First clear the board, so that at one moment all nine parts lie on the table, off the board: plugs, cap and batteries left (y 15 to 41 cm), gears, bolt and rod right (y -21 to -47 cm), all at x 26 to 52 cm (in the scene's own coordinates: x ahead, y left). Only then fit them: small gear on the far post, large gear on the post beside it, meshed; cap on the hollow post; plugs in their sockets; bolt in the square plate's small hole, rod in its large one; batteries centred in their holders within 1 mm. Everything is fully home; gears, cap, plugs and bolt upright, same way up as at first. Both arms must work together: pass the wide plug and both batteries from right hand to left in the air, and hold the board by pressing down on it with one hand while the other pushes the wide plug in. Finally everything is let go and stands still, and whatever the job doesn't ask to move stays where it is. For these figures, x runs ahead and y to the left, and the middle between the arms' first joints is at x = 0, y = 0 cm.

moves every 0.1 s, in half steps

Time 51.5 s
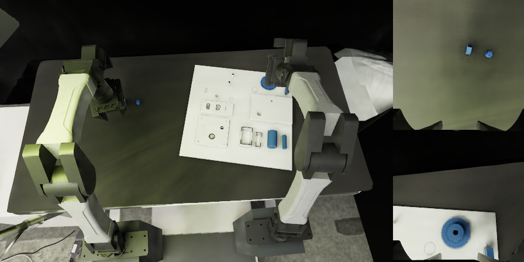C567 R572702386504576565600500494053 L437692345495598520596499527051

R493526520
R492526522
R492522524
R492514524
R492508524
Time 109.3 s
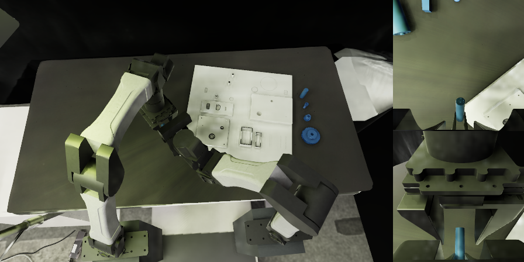C567 R479701334443540572578500562012 L478693336496600504578501562041

L496532506
L496530506
L496528506
L496528504
L494530504
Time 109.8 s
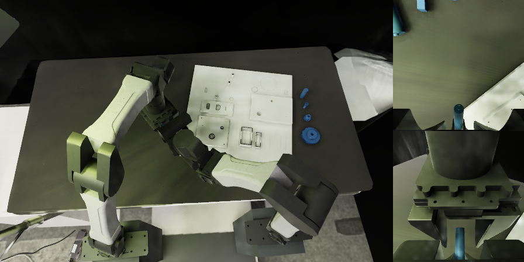C567 R479701334443540572578500562012 L478697337496600505578500562041

L494528502
L494522502
L494518502
L494516500
L494516498
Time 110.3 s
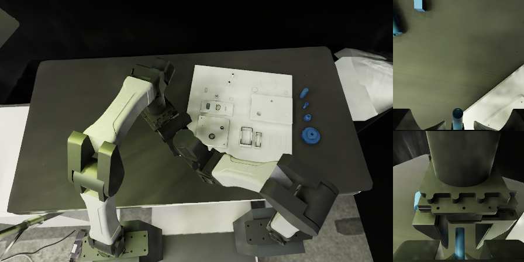C567 R479701334443540572578500562012 L478698337496600506578499562041

L494512498
L496506500
L496502502
hold
hold
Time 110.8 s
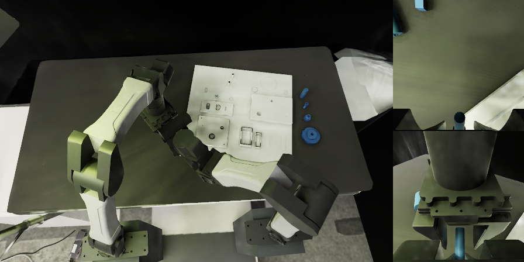C567 R479701334443540572578500562012 L478700337496600505578500563041

hold
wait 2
L500500498500500500460
L500500498500500500460
L500500500500500500473
L500498500500500500489
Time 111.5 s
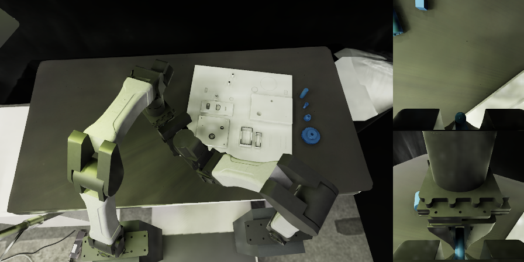C567 R479701334443540571578500563012 L478700337496600505578500563012

L502498500500500500489
L502498500500500500489
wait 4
R500500498500500500519
R500500500500500500519
R500502500500500500518
R500500500
hold
hold
R513500481 L487496517
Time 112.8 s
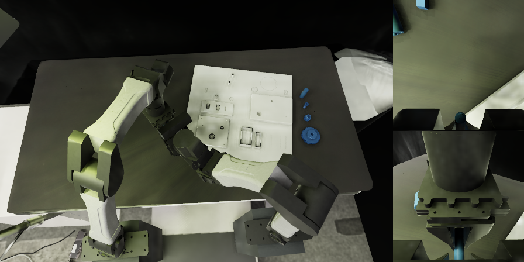C567 R479701334443540571578500562031 L477700336496600504578501563012

R525502464 L474494530
R553502454498504500500 L453496537494502496490
R574494451498508502500 L436510530485504491490
R577486459498512504500 L433524515475508490490
R584488480494518504500 L436528501469512486490
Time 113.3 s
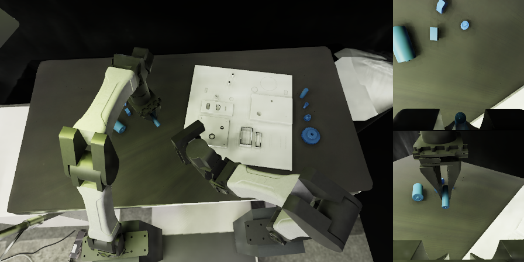C567 R490700327445541573580500560031 L466697345499600504576499565012

R590496498490522499500 L440524496469516482490
R600506509486526497500 L442520494471516478490
R578512506488520495500 L465518489477516482490
R576516499486518495504 L473522488481514483490
R580518498484518495500 L479526488483514483490
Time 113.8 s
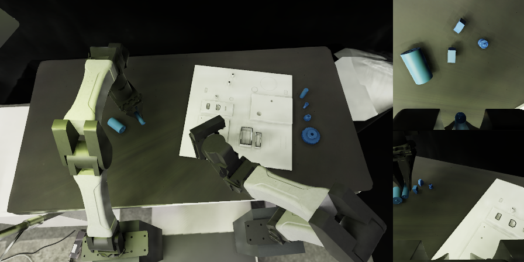C567 R502698330455543578587502549031 L454698347507600494578498562012

R596516501484522497500 L480530493485514481490
R574514497488516497500 L488528495489510485490
R569516493486514497500 L488534497489508489490
R573520493484514497500 L492536497488506493490
R588518496482518497500 L492544499486504493490
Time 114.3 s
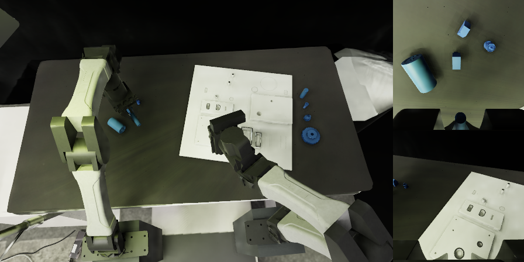C567 R520697334468548582594503535034 L451701347512599489581496558012

R571516493486514499500 L496540498488504495490
R565518489484512499505 L500534496488502495490
R567520491484512497505 L500530496490502495490
R583518496482516497500 L500530498490502495490
R563512494488512499500 L500528498492500495490
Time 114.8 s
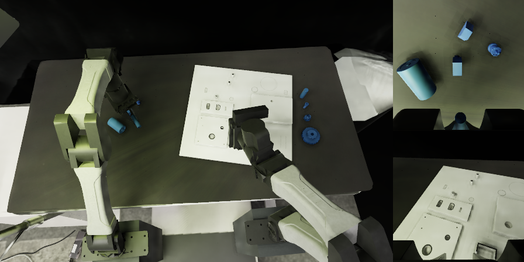C567 R536699337482555582598504519039 L450705347513598485582498557012

R556508496488510499500 L502530498490500497490
R560502500490510499500 L502532496490500497490
R574498505490514499500 L502534496490500497490
R556494506494510500500 L502532496492500497490
R550492508494508500500 L502532496492500497490
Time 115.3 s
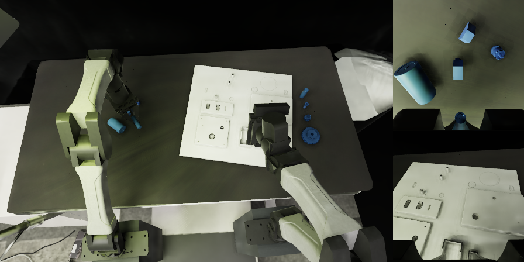C567 R551700338493560580600504506039 L450706347513598483582499557012

R556494508492510499500 L502534498492500497490
R573496513490514499500 L502540498492500497490
R556500508492510499500 L502538498494500498490
R552504506490508499500 L502538498494500498490
R556506506490510499500 L502538496494500498490
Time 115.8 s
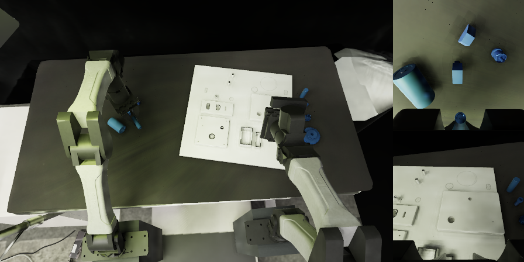C567 R564700341502564577600504494039 L450708347513598483582499557012

R571504513488514499500 L502540494494500498490
R555502510492510499500 L502540494492500497490
R551500510492510499500 L502538494494500498490
R557502510492510499500 L502538496494500498490
R573504513490516499500 L502540494494500498490
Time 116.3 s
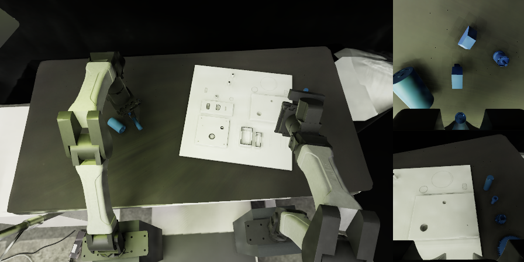C567 R578701344512568572598503481039 L450710347513598483582499557012

R557502510492512499500 L502538494494500498490
R553502510492512499500 L502538494492500497490
R559502510492512499500 L502538494492500497490
R571502513490516499500 L502538494492500497490
R558502508492512499500 L502538494494500498490
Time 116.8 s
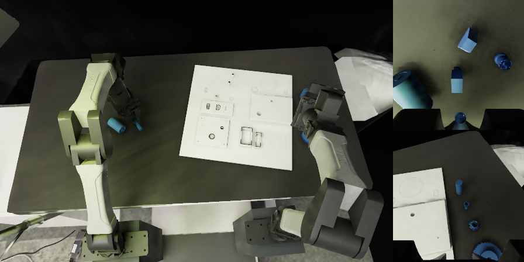C567 R592702347521572566595501469039 L450712347513598483582499557012

R541508509494508500500 L502538494494500498490
R531514510494506500500 L503538492494500498490
R531518512494506500500 L503536492494500498490
R531514512496506498500 L503534492494500498490
R523510514 L503532492494500498490
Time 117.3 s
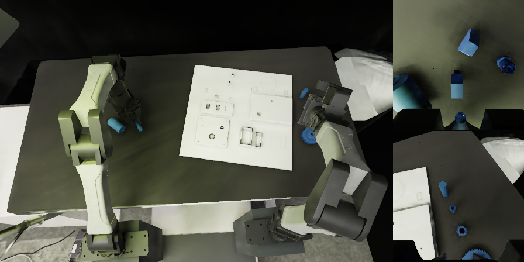C567 R598706348523575561593500464039 L450713347513598483582499557012

R515506515 L502530494494500498490
R513506519 L503530492492500497490
R513504521506500496500 L503530492492500497490
R512504523506500496500 L503530492492500497490
R512502523506500496500 L503532492492500497490
